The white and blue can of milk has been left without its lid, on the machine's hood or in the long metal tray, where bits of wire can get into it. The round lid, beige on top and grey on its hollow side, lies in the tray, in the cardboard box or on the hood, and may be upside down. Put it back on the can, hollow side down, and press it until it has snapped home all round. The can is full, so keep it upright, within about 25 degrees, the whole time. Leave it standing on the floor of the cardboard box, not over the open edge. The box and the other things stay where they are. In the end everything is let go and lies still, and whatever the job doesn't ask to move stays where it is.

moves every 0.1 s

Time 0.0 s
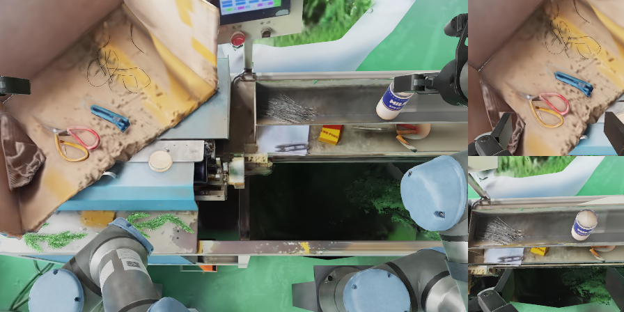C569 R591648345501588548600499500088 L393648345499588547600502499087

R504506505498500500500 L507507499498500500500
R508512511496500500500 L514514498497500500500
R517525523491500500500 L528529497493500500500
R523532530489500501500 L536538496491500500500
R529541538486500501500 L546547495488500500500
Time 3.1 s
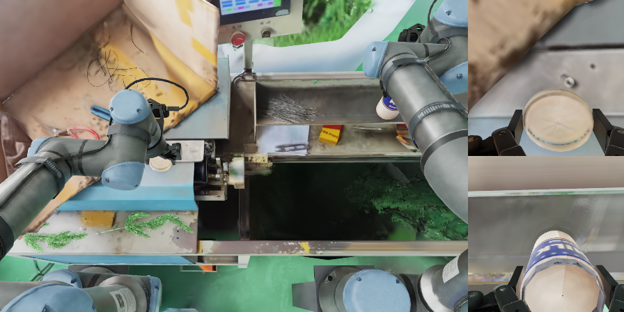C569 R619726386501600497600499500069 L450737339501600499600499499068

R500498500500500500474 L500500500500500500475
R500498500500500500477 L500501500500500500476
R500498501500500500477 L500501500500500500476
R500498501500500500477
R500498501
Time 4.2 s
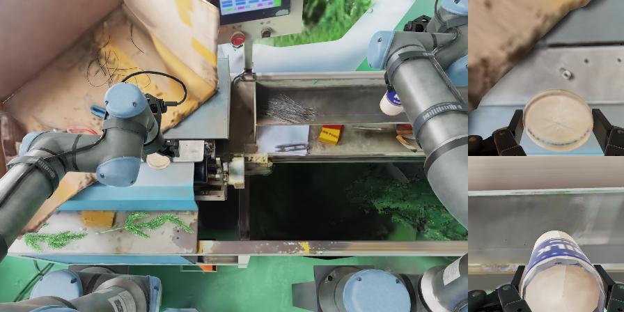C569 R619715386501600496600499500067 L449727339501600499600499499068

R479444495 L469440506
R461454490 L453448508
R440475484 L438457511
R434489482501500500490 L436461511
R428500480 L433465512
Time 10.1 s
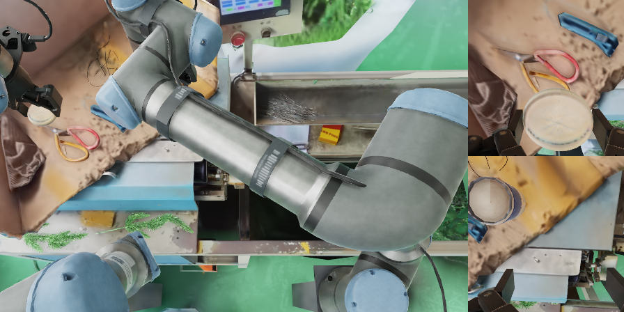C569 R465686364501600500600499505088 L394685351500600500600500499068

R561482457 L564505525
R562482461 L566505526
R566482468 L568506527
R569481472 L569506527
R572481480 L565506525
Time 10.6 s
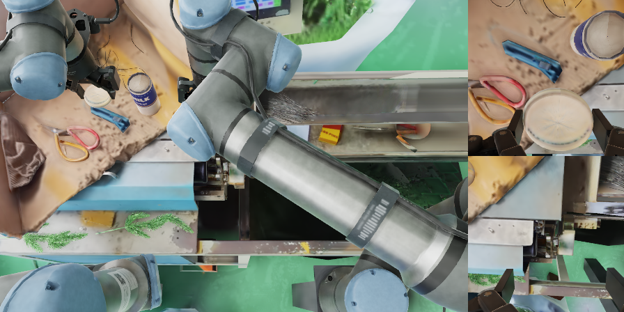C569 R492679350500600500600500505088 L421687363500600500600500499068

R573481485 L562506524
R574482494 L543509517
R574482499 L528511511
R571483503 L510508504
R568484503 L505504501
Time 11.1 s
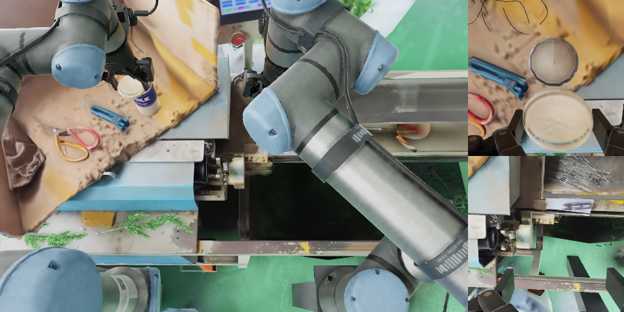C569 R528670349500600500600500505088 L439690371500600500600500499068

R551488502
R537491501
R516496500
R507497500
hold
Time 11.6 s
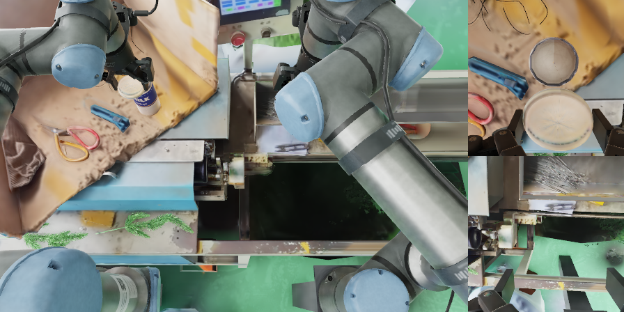C569 R540667350500600500600500505088 L439691371500600500600500499068

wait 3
L500506509
L501511517
L501519531
L501523536
L501524528
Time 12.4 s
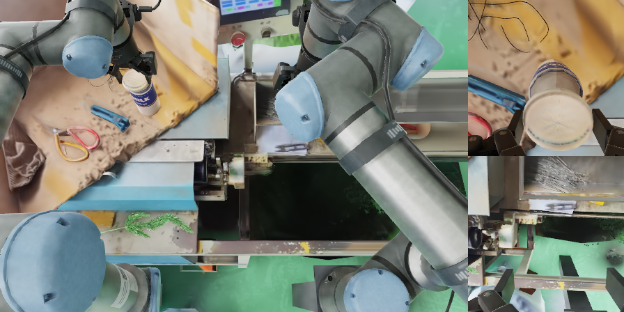C569 R540667350500600500600500505088 L439698381500600499600500499068

L501521514
L501515503
L500512501
L500509501
L500509501
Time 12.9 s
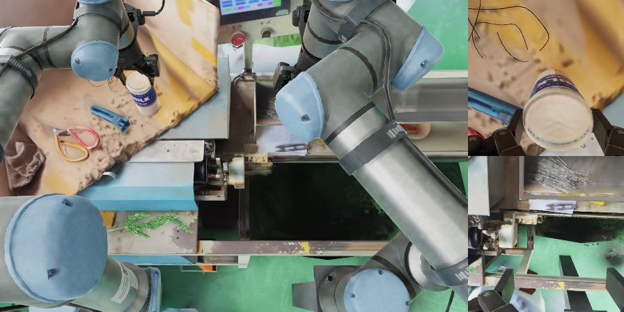C569 R540667350500600500600500505088 L439704383500600500600500499068

L500506501
L500503500
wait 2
L500497500
L500493500
L500493500
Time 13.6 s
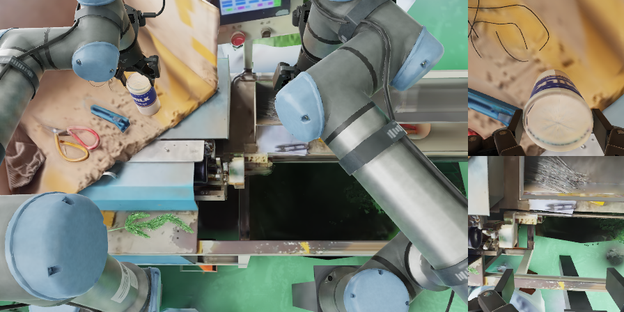C569 R540667350500600500600500505088 L439705383500600499600500499068

L500495501
L500498501
L500498501
L500498501
L500498501
L500498501
L500498501
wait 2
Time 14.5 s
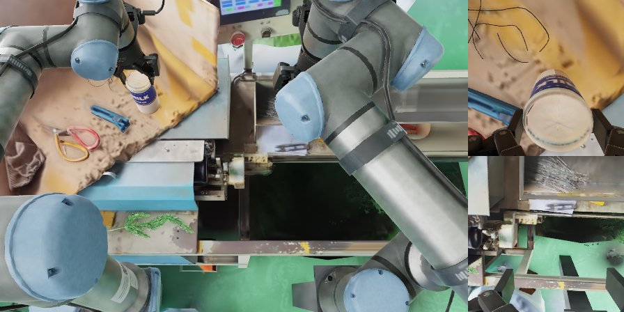C569 R540667350500600500600500505088 L439704383500600500600500499068

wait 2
L500503499
L500506499
L500507499
L500506500
L500505500
L500503500
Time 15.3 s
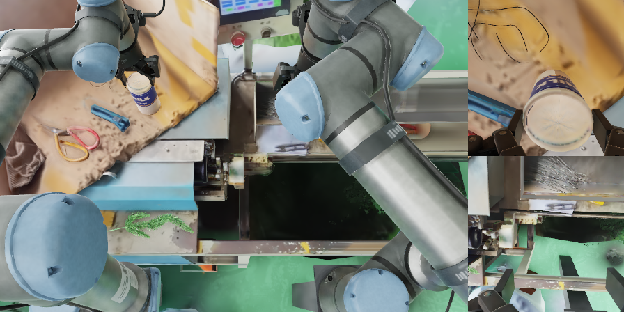C569 R540667350500600500600500505088 L439705383500600500600500499068

L500502499
L500502499
L500502499
L500502499
L500502499
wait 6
L500501500500500500520
L500501500500500500520
L500501499500500500520
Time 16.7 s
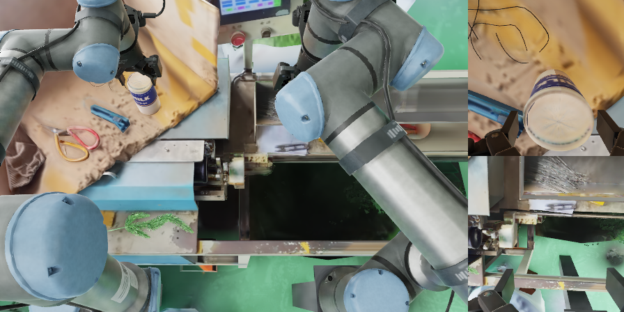C569 R540667350500600500600500505088 L439705383500600500600500499082

L500500500500500500511
L500490500
L500480501
L500464500
L500455500
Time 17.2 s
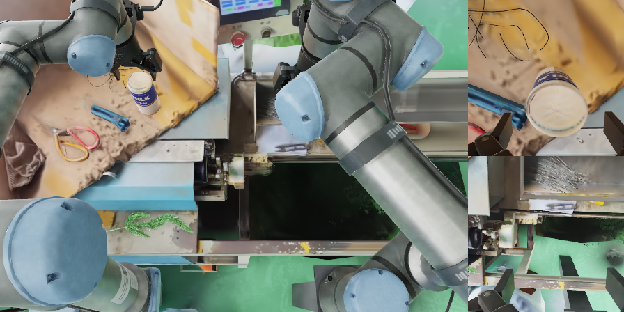C569 R540667350500600500600500505088 L439698383500600500600500499087

L500459500
L500470500
L500485500
L500492500
hold
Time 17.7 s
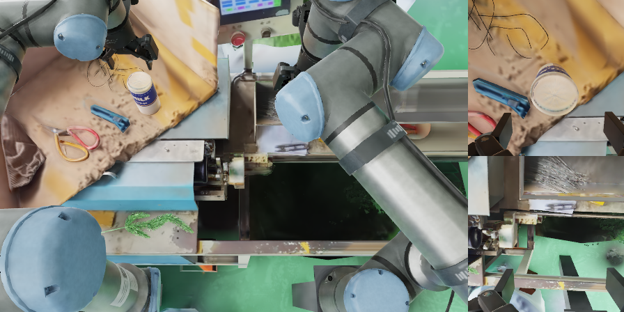C569 R540667350500600500600500505088 L439688383500600500600500499087

hold
hold
hold
hold
hold
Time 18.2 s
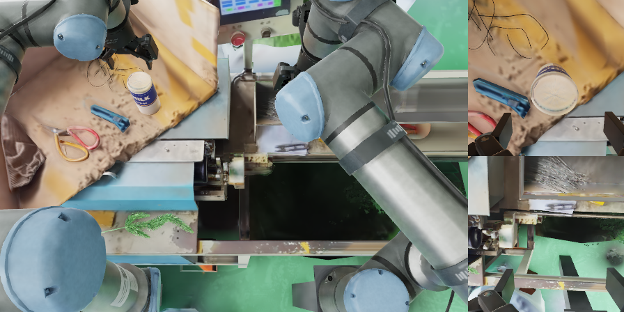C569 R540667350500600500600500505088 L439688383500600500600500499087

hold
hold
hold
hold
hold
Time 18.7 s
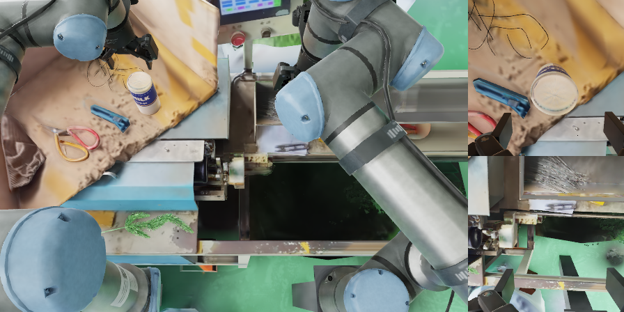C569 R540667350500600500600500505088 L439688383500600500600500499087

done
